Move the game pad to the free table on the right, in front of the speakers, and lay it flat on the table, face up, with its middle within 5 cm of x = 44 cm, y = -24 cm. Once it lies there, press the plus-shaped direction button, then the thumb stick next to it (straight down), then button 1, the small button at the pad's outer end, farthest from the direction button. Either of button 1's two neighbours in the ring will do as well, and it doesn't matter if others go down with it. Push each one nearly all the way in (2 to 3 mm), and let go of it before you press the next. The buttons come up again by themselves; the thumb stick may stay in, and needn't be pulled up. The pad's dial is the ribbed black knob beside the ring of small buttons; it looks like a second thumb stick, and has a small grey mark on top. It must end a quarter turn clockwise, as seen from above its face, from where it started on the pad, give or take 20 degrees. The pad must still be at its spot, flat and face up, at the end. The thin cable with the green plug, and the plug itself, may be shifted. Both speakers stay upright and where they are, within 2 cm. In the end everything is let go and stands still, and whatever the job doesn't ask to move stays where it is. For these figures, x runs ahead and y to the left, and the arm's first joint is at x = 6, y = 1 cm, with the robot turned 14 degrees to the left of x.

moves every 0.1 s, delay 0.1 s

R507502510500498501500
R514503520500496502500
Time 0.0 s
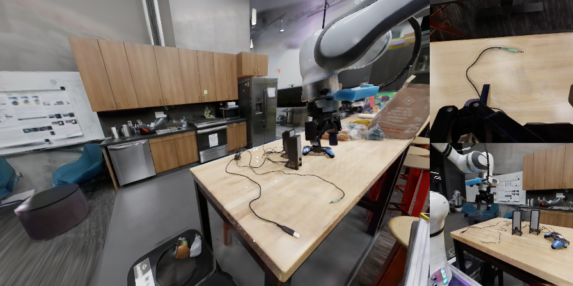C517 R586547354513598483410505456088e636451265

R523505532501493503500
R529506541501491503500
R530506543501491503500
R530505545501491502500
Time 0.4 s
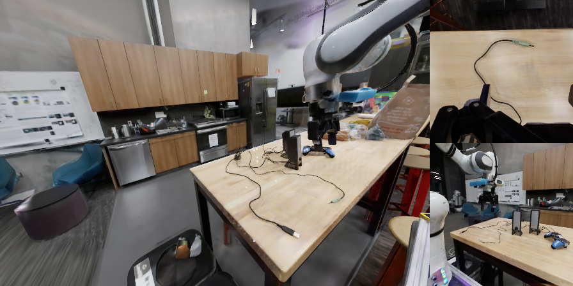C517 R592549362511598484413502450088e636450268

R530504546501491502500
R531504548501490502500
R525503539501492502500
R526504539501492502500
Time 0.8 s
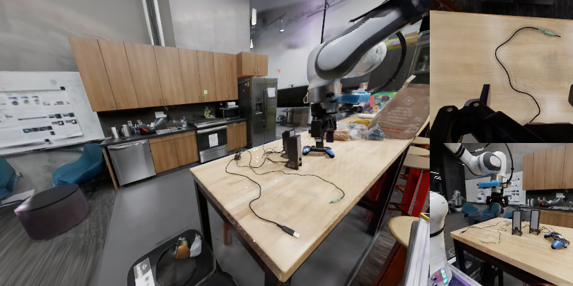C517 R600551373508599486418499443088e634448275

R527504541501491502500
R530504545501490502500
R526503538501492501500
R527504539501492501500
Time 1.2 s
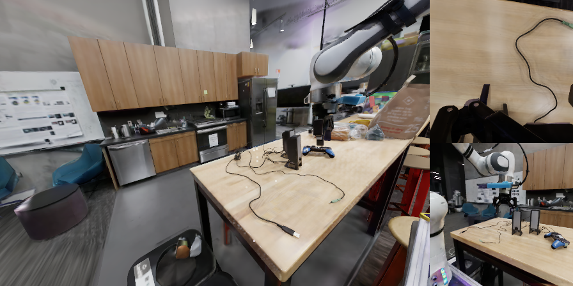C517 R607552383506599487422497437088e632447281

R528504541501491501500
R531504545501490501500
R526503537501493501500
R526504538501493501500
